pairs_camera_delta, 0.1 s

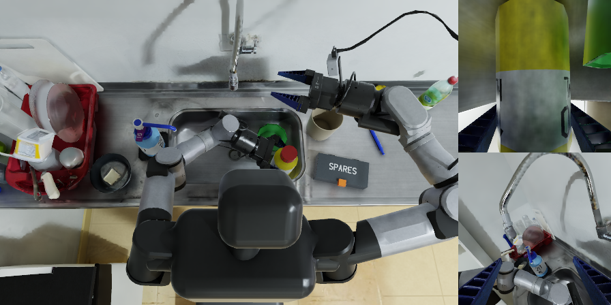R 130 -184 785, -95 -29 11, 28 -67 68, 102. L 219 36 1158, 84 43 33, 33 -89 31, 88. Camera 1218, 0 -33 -94

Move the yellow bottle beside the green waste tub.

R: position x=-3 y=-10 z=+15 rotation rx=-11.6 ry=-3.0 rz=+9.6 grip=+1 | L: position x=+0 y=+0 z=+0 rotation rx=+0.1 ry=-0.1 rz=+0.1 grip=-40
